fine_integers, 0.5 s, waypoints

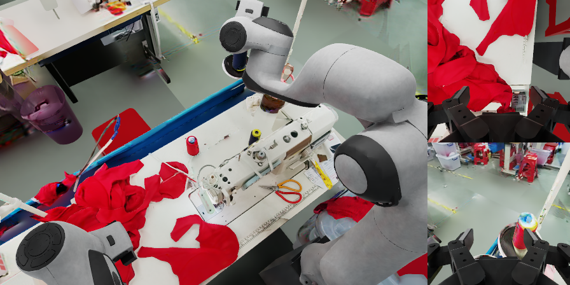R 705 -470 407, 47 -68 -57, -82 -57 1, 70. L 324 265 297, -3 1 -100, -100 0 3, 85. Camera 143 91 1037, 40 -28 -88, -57 -82 0
70532,-47020,40706,21763,-11266,11406,7029,32359,26456,29677,22164,-22068,-456,8495

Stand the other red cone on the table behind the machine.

63566,-51854,39334,25437,-8025,11345,6993,32355,26454,29673,22162,-22068,-457,8494
